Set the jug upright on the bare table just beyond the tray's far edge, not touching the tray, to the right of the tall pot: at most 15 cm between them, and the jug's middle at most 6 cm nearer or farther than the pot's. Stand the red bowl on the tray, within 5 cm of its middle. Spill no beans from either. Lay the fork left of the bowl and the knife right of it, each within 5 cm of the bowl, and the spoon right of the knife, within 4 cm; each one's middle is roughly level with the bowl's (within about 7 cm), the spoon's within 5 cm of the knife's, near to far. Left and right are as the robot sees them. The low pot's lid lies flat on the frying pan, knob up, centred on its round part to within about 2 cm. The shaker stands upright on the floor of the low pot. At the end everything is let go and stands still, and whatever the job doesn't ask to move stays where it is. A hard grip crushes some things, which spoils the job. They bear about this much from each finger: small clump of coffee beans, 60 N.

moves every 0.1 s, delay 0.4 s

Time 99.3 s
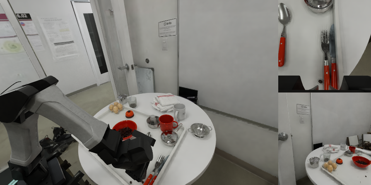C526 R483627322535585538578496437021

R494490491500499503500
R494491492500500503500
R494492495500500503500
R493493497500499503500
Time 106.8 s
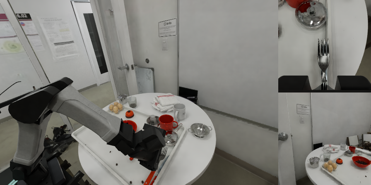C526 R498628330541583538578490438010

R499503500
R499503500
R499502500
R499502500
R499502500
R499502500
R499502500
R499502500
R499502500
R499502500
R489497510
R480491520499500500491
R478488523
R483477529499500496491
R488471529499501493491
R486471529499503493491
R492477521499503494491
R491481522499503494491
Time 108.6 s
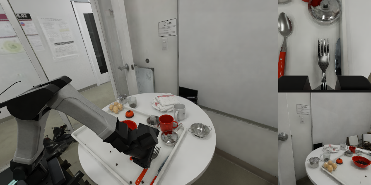C526 R488629337535585539580494441010

R488483523499504494491
R481482528499504495491
R488482524500503495491
R491482524501503494491
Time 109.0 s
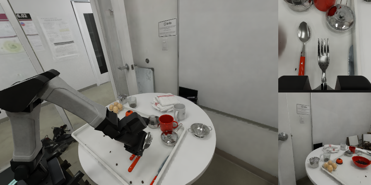C526 R481624345537585538580491441010

R489484524501504494491
R481485528500504494491
R486486525501503495491
R487486526501504495491
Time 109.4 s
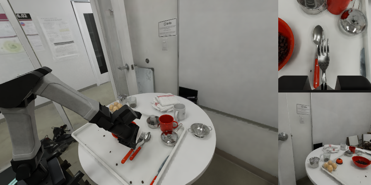C526 R473621354537586536581490442010

R488486526501505494491
R482487529501505495491
R486488525502504495491
R487488525502504495491
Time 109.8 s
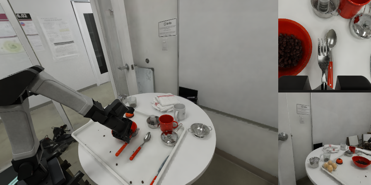C526 R465620362537586536581489443010

R486489525502505495491
R481489530501505495491
R485490526502504496491
R485491526502505496491
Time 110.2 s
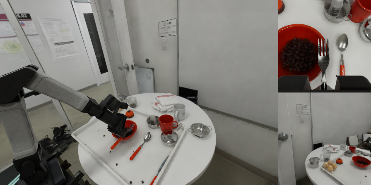C526 R458619370538586534581487443010

R485492526502506496491
R481492531502505496491
R485492526502504497491
R486495527502504497491
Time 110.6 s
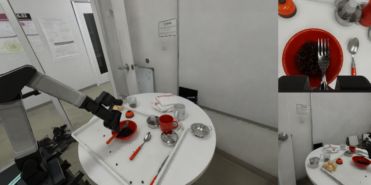C526 R450618379539586533581485444010

R486497528502505497491
R483499534501505497491
R487500528501504498491
R488506527500505499491
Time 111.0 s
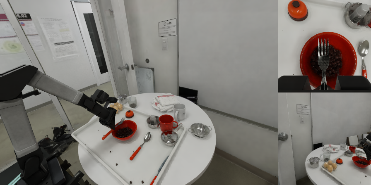C526 R442618386540585533581484443010

R488512525499505499491
R485516529498505499491
R485524527498503498491
R490527523499503498491
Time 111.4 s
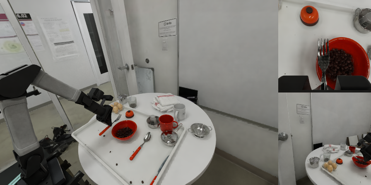C526 R435618395542584534581483443010

R498528518500504497491
R504519517502504497491
R508513518504504496491
R510508519506503496491
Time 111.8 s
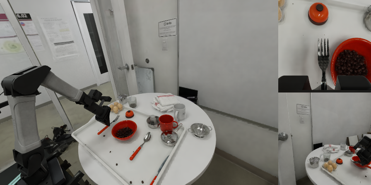C526 R428628401541587528580480444010

R511508518506502496491
R510509515505501497491
R509508513504501497491
R509508512503501497491
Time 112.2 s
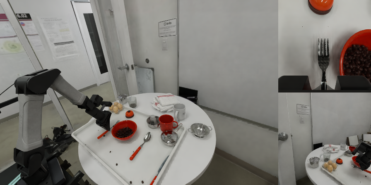C526 R428634401543587525579478442010

R509505511503501497491
R509505510503501498491
R509505511504501498491
R509505511504501498491
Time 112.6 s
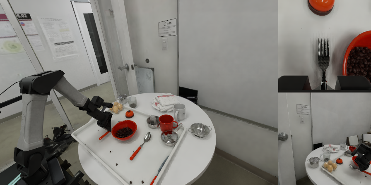C526 R429637402543586526578478442010

R507504511503501498491
R507503510503501498491
R507501510503501498491
R507500510503501498491
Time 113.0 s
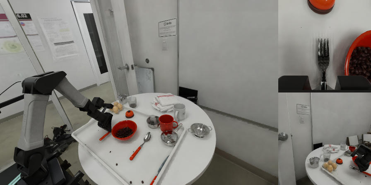C526 R429639402543586526578478442010

R507500510503501498491
R507500510503501498491
R506500509503500498491
R505499506
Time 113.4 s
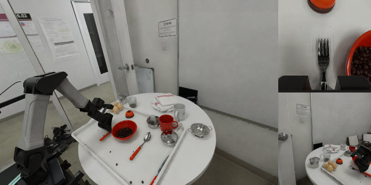C526 R429639402543586526578478442010

R503499503
R502500501
hold
hold
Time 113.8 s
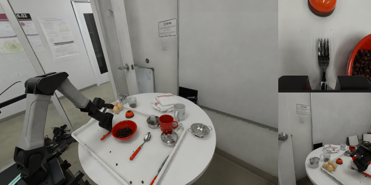C526 R430640405544585528578479441010

hold
hold
R500500499499500500514
R500500499499500500513
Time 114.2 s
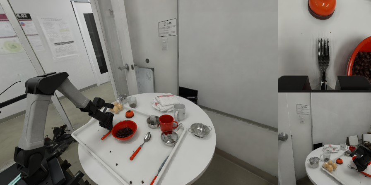C526 R431639405545584529578479441010

R500500499499500500512
R499501498
R499501497
R498501497
R498501497
R501488504503500499500
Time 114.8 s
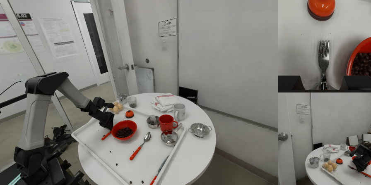C526 R431639405546584529577479441021

R504476510506500498500
R506461516510500496500
R508447522514500495500
R504438505511500496500
R497438483506500499500
R499455462
R502476447495500503500
R504492443493499505500
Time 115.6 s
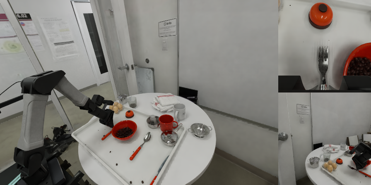C526 R433629410549579536577481439021

R505501445493498506500
R505500451495496506500
R508498457498495504500
R502497473499494504500
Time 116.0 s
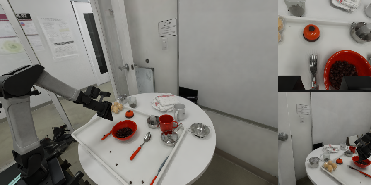C526 R438616400553577536573480435021

R503498475500493503500
R506499475501493503500
R510500468501494503500
R508498477503495502500
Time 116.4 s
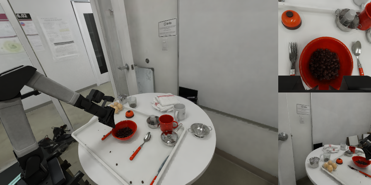C526 R445617384552580530572478434021

R509497480503494501500
R511497481504493501500
R515497477505493500500
R512496483505495499500
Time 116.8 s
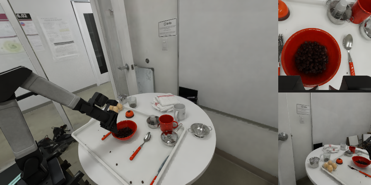C526 R450618373550582527572478434021

R512497484504494499500
R514497484504493499500
R519498479505493499500
R515498484504495499500
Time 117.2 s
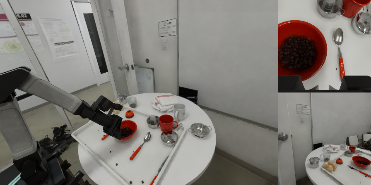C526 R456619363549584526572479434021

R515500486504494499500
R517502486503493500500
R523503481504493500500
R520500486504495499500
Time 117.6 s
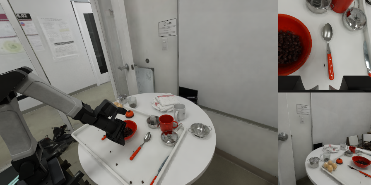C526 R462619353549584525572478434021

R520499487503494499500
R521500487503493499500
R525503481503494500500
R517502485503495500500
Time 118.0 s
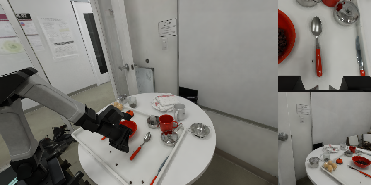C526 R468622344548584525572479434021

R515503485502495501500
R516505485502494502500
R521506481503494502500
R513505485503495502500
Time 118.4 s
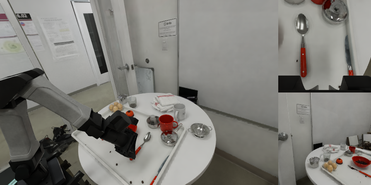C526 R476623336549584525572477434021

R514510491503495502500
R515515500503495503500
R519518504503494503500
R513513503503496502500
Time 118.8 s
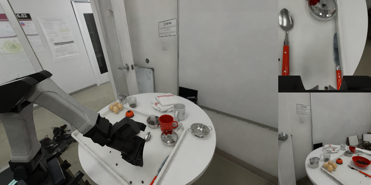C526 R484624328550583524572476435021

R508511506504496501500
R506510508504497501500
R507511510504497501500
R508509511504497500500
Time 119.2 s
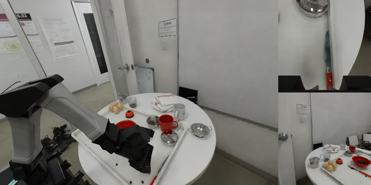C526 R491630327548584525574476437021

R508506511504497499500
R508502510504498498500
R508502510504498498500
R509503510504498497500
